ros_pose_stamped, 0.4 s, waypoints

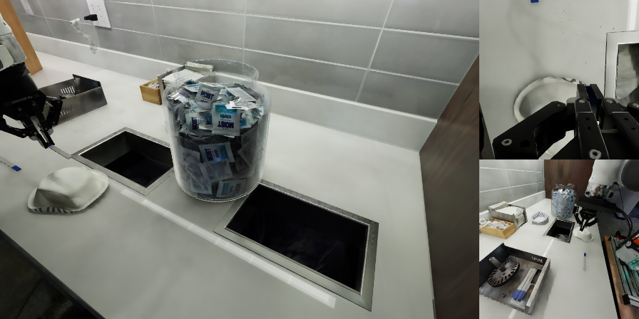R 348 63 92, 2 0 -100, 100 2 2, 9. Camera 224 -541 395, 66 43 -61, 56 -83 3
pose: {position: {x: 0.3477, y: 0.0633, z: 0.0921}, orientation: {x: 0.700, y: 0.714, z: 0.007, w: 0.009}}
gripper: {position: 0.0091}

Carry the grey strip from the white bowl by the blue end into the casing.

pose: {position: {x: 0.4056, y: 0.2292, z: 0.1157}, orientation: {x: 0.705, y: 0.709, z: 0.000, w: -0.002}}
gripper: {position: 0.0000}
